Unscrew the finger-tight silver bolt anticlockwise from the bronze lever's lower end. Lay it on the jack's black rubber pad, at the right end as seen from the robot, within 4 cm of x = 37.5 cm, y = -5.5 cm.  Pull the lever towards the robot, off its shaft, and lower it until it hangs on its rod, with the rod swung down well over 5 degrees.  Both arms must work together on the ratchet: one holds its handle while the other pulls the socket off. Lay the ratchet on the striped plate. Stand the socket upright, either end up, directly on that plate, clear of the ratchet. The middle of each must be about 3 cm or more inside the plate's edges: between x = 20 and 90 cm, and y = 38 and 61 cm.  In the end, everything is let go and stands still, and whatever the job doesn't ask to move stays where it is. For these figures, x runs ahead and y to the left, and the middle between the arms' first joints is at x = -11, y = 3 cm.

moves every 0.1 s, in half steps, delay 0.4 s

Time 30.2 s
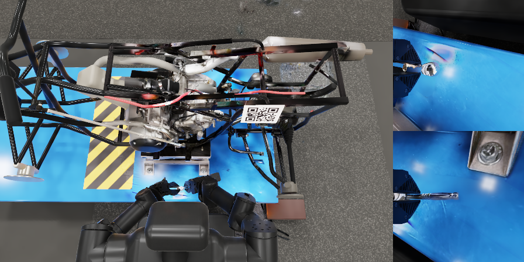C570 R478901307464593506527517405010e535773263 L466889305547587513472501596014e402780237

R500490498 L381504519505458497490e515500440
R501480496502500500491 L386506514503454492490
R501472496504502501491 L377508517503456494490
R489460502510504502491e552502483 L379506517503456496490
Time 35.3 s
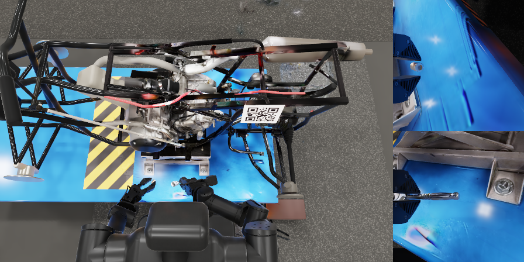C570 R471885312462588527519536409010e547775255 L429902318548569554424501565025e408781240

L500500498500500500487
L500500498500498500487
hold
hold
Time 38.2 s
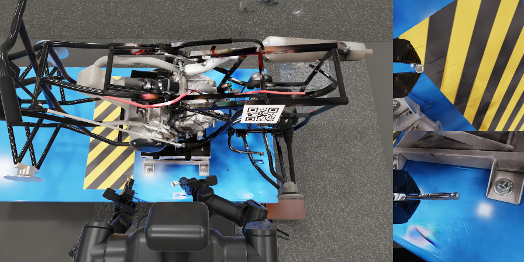C570 R471885312462588527519536409010e547775255 L397893317489578562563457565014e394777226

L482508501493514525490
L496504501496508509490
hold
hold
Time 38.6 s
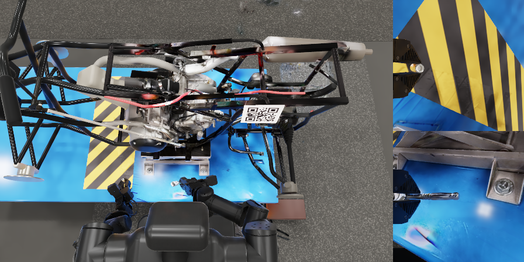C570 R471885312462588527519536409010e547775255 L388896317474575561588492547014e395778231

hold
hold
hold
hold
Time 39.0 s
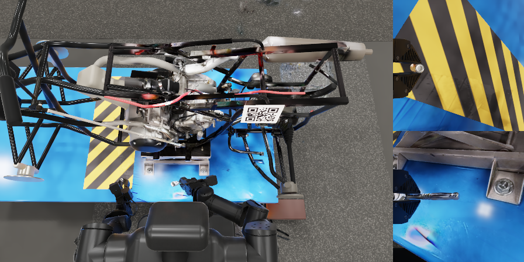C570 R471885312462588527519536409010e547775255 L387897317471574561590500543014e396778234

L500504500
L500510500
L500518500
L502522502
L498518502
L495512503
L495508503
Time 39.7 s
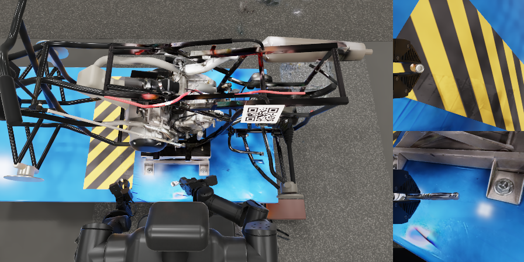C570 R471885312462588527519536409010e547775255 L387898317472574561591500542014e397779235

L498504502
L498500502502498502519
L498502500500498502519
L502502500500500500516
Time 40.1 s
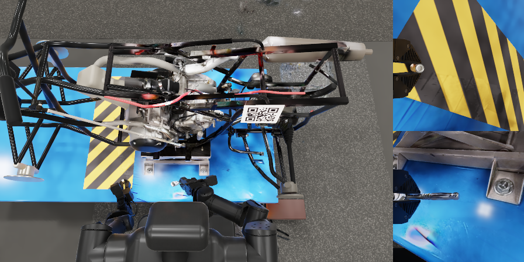C570 R471885312462588527519536409010e547775255 L387902317472574561591499542014e404780239

L500500502500500500506
hold
hold
hold
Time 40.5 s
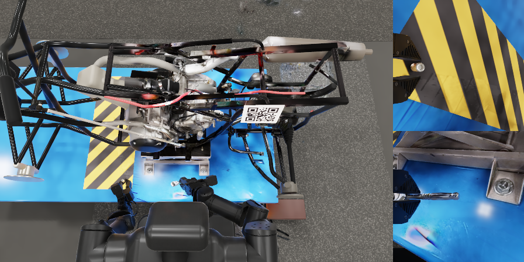C570 R471885312462588527519536409010e547775255 L387902317471574561590500543028e406781241

hold
L503492496
L503482496
L506464491
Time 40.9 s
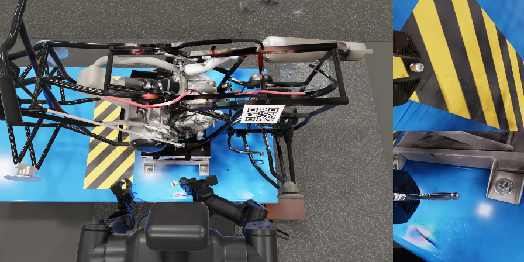C570 R471885312462588527519536409010e547775255 L387902317471574561590500543031e405780241

L512452488501502496500
R500498500 L535444486508496479500
R498496500502502500491 L551442485512490466500
R495494503506502501491 L572442486515482448505
R493490505508502501491 L581442490518476434505
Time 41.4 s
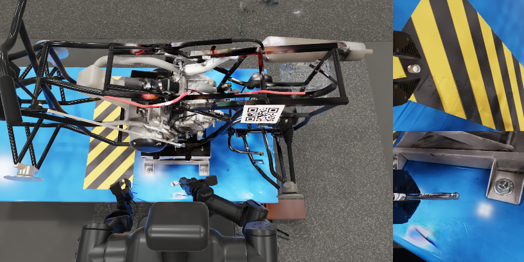C570 R471885312462588527519536409010e547775254 L386897316470574561590501544031e397778234

R491486505508504503491 L589444489511474429507
R491486505508504503491 L586446487500474429500e493478438
R491486505510504502491 L587450491490474429506e498480445
R491484506510504502491 L585454491482470430500
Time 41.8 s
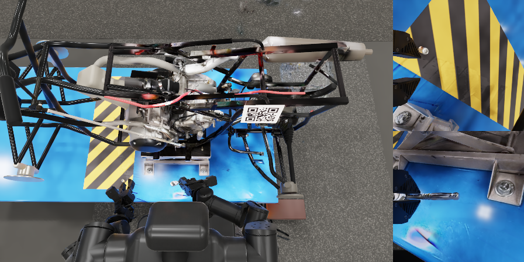C570 R471884312462588529519539410010e548775254 L398885314487575565580470551033e387773221

R489486502508504503491e502500500 L584456495475468437505
R489486504508504503491 L587460493468468439500
R493492503 L590466496461468446505
R495494503 L586472495455468453500
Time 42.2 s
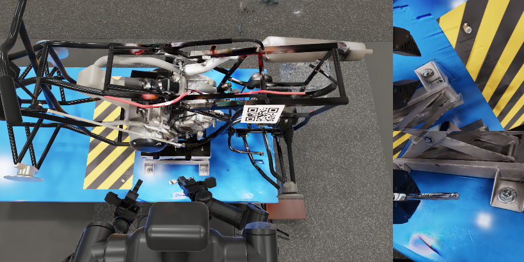C570 R469882313461585536515544412010e548775252 L417876311513577562542439567040e386770211

R496496499 L582480506467474468500e566528504
R496498499 L575492513477480480500e565528514
L569508512488490488500
L565518514
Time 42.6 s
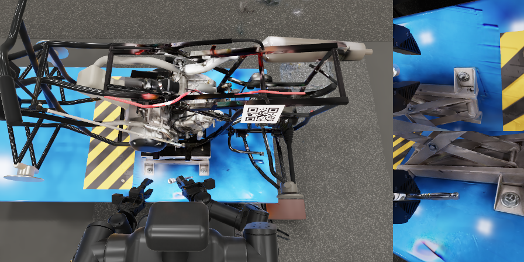C570 R468880314461583540513548413010e548776251 L435870308534583545499453588044e390771207

L546520506
L534512504
L514506502e494502513
L506502499e488500510
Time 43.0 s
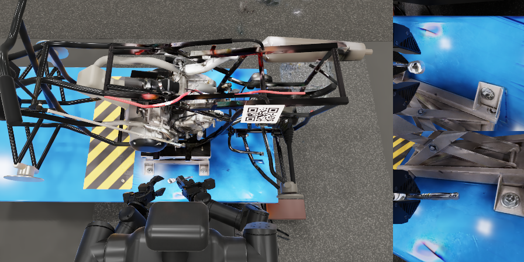C570 R467879314461583540513548413010e548776251 L449870310540583538483467593046e401776210

hold
hold
hold
hold
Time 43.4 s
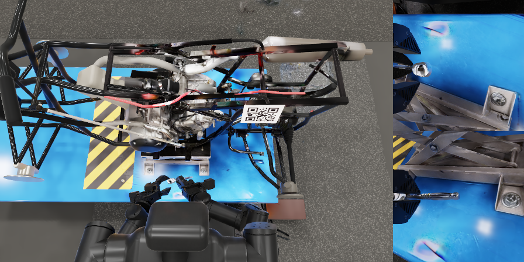C570 R467879314461583540513548413010e548776251 L455872310541583537482467593046e404777213

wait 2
L501504504
L503510509500498502500
L506520511
L512524512498500500500e498508532
L510524512498500500496e494506535
L506522511
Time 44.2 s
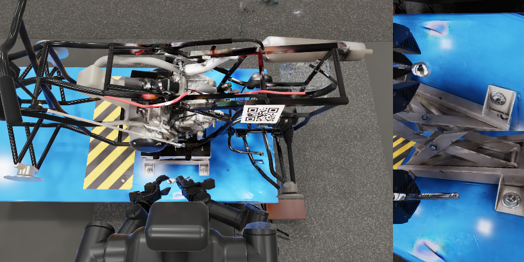C570 R467879314461583540513548413010e548776251 L454873311540584537483467593046e403777214

L507518505498502502495
L508514501
L508506501500500498460
L506502499500500498460e493500507
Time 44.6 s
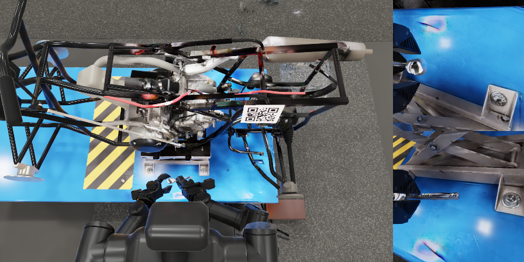C570 R467879314461583540513548413010e548776251 L456877314540584537482467593045e404779219

L504502499500500500469e493500505
L502500498500502500473
L502500498500500500473
L502500498500500500473
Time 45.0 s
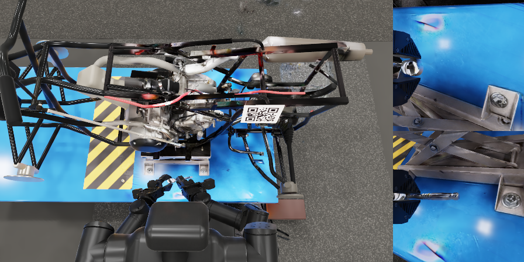C570 R467879314461583540513548413010e548776251 L457879314540584537482468593030e404779221

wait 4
R500500500502500500519
R500500500502500500519
R500500500500500500516
R502500500500500498506
hold
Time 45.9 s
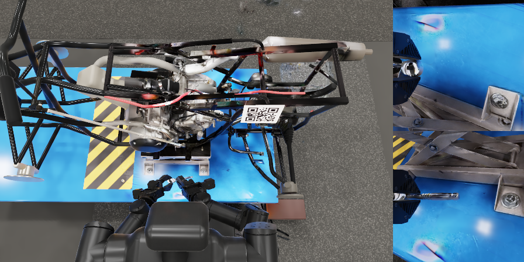C570 R467879314461583540513548413010e548776251 L457879314539584537482468593028e404779222

hold
hold
hold
R505492497 L496500501
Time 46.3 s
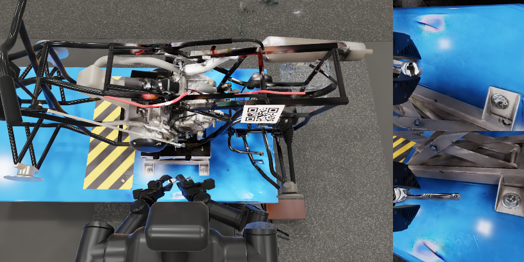C570 R467879314461583541513549414027e548776251 L457879314540584537482468593028e404779222

R510482492 L492502501
R526468480 L471502501498496500490
R537458472 L451504499496490497490
R554456471 L417504497489474492490
R568460473 L396504494484460489490e475490479
R581466478 L375504494480452488490
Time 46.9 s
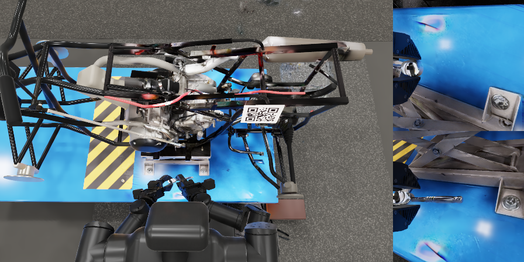C570 R468876313461582541513549414027e551775250 L457879314540584536482468593028e403779221

R582466484 L371502493478448486490
R563476489e554478471 L367502495480446486490
R544486492e533484475 L371502495482446487490
R519494493 L372508502488444490490
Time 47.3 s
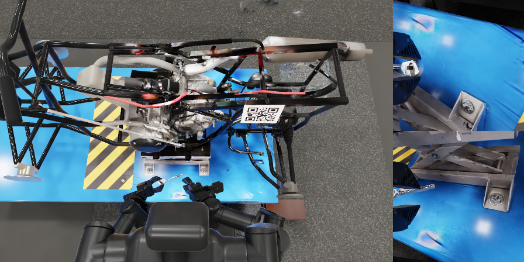C570 R479867308461582541513549414027e564772246 L441880312539585536460480589028e400778218

R511500498 L369512507493442495490
L371518507494442497490
L372520514498442500490
L373520516500440502490
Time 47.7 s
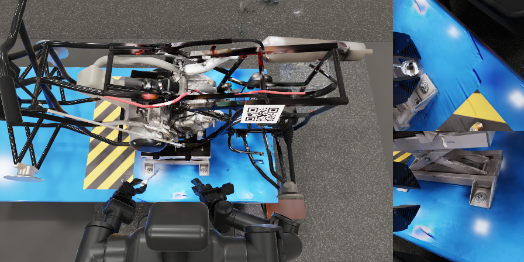C570 R489863306461582541513549414027e574768242 L415881311534586538428498569028e399777216

L374520512500440500490
L392530513500450500490
L406540512500460500490e515510566
L445552511500478500490e508508568
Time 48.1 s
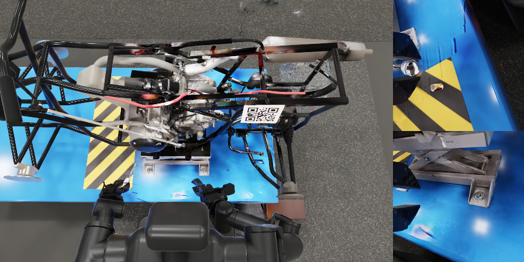C570 R489863306461582541513549414027e575768241 L390885312518587547406501534028e403778219

L470562509500490498490
L485554503
L486540500
L493522503
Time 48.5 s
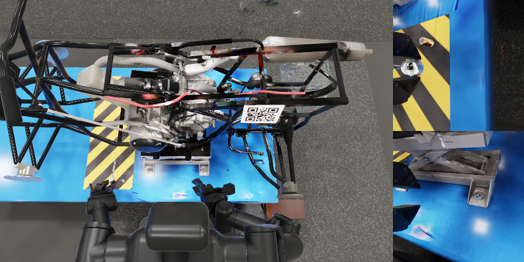C570 R490863306461583541513549414027e575768241 L369892314502587550400500503028e405780229

L498510502
L497504504502500502516e508502510
L496502501502500502516e511502508
L500500500500498498513
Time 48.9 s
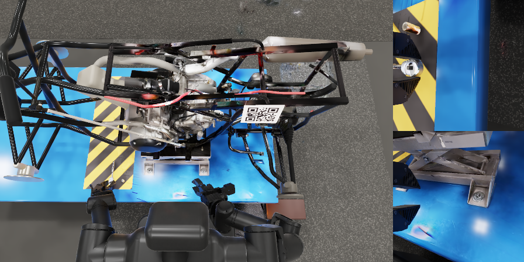C570 R490863306461583541513549414027e575768241 L367902315501587550400501500028e403780239

L498500500500498498506
hold
hold
hold
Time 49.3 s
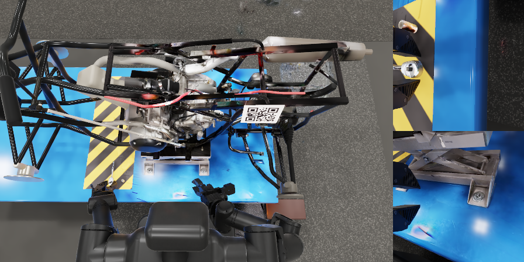C570 R490863306461583541513549414027e575768241 L367903315501587550400501500039e404780241

hold
hold
L500486498
L500474498
